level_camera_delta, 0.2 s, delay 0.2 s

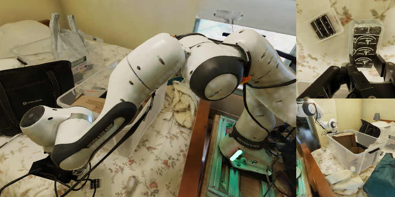R -247 640 342, 12 98 15, -97 9 23, 36. Camera 716, 3 62 79, 100 -5 0

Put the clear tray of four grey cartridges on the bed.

R491527498502503504464
